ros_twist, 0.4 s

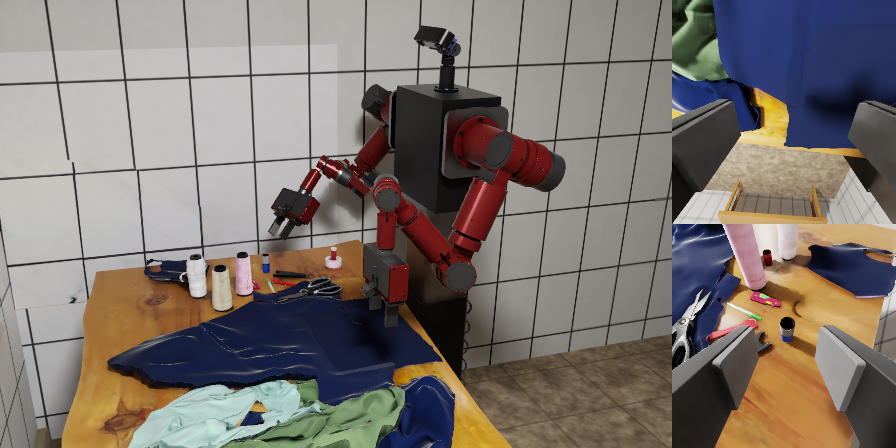R 442 -250 122, 64 30 -71, 42 -91 0, 44. L 379 438 162, 1 0 -100, 1 -100 0, 78. Camera 945 1678 875, -32 -88 -34, -94 34 0

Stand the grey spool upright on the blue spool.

right_twist: {linear: {x: 0.001, y: 0.001, z: 0.002}, angular: {x: 0.00, y: 0.00, z: 0.00}}
right_gripper: {position: 0.043}
left_twist: {linear: {x: 0.000, y: 0.000, z: 0.000}, angular: {x: 0.00, y: 0.00, z: 0.00}}
left_gripper: {position: 0.078}
